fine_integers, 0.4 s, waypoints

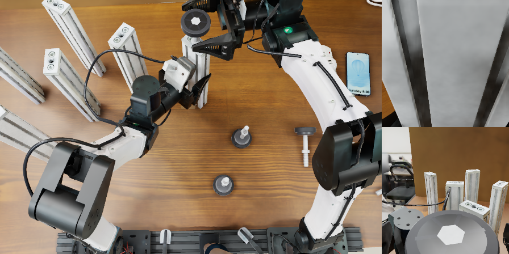R 411 30 372, -19 98 0, 98 19 -3, 94. L 419 17 179, 71 -68 -19, -69 -72 1, 61. Camera 28 32 911, 31 1 -95, -2 -100 -2
41140,3044,37154,-10774,-12731,-10476,9374,41920,1700,17903,19609,-7820,16140,6053

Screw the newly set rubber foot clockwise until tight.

41151,3043,37040,-10725,-12794,-10546,5350,41897,1712,17934,19702,-7741,16133,4393
